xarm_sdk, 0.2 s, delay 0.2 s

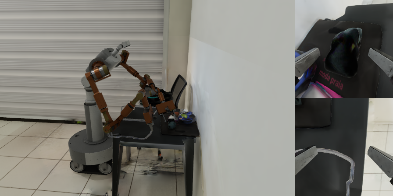R 430 -462 99, 27 0 -96, 0 -100 -1, 84. L 566 -270 75, 40 -59 -70, -91 -36 -21, 84. Camera 531 -1775 809, -10 93 -34, 99 11 0
right.set_servo_cartesian([429.8, -462.2, 99.1, -179.6, -15.9, -0.3])
right.set_gripper_position(848)
left.set_servo_cartesian([566.1, -269.6, 74.7, -163.4, -42.9, -79.9])
left.set_gripper_position(850)

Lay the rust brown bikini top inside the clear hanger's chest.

right.set_servo_cartesian([429.9, -462.2, 99.2, -179.6, -15.8, -0.3])
left.set_servo_cartesian([565.4, -267.9, 97.3, -163.4, -42.6, -79.5])
